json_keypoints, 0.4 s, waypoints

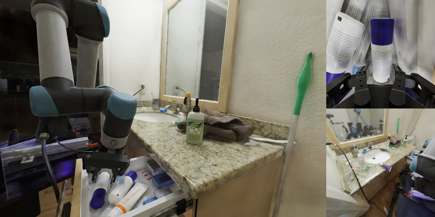R 442 21 -94, -34 -3 -94, -58 -78 24, 45. Camera 846 -189 217, -61 78 -15, 79 62 4
{"arm": {"points": [483.5, 24.8, 19.0, 461.0, 46.3, -101.4, 423.5, -4.5, -85.9]}}

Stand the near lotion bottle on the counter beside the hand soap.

{"arm": {"points": [490.2, 26.3, 39.0, 454.1, 30.4, -75.8, 442.3, 14.5, -70.9]}}
